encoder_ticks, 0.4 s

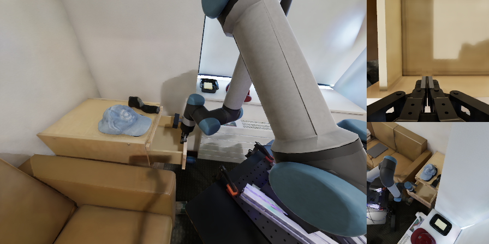R joints -187 -40 128 -183 -81 -60, 481 114 -65, 11 14 -98, 80 -60 1, 1. Camera 73 411 500, 62 -45 -64, -55 -83 5
-77,1597,3500,-37,1122,1369,1

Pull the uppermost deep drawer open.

-79,1558,3513,12,1094,1365,0
